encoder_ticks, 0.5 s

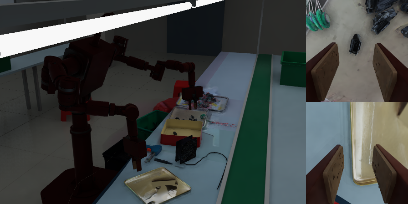R joints 7 47 6 -72 70 77 -24, 508 -477 53, 15 -11 -98, 80 -57 19, 27. L joints -6 79 -25 -48 -65 87 12, 591 319 80, 10 -10 -99, -70 -71 0, 33. Camera 1024 -1678 861, -32 88 -34, 94 34 0
2123,2580,2111,1229,2845,2920,1780,27,1976,2950,1764,1497,1309,3033,2179,33

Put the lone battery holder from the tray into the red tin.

2123,2580,2111,1229,2845,2920,1780,27,1985,2947,1765,1496,1317,3026,2151,33
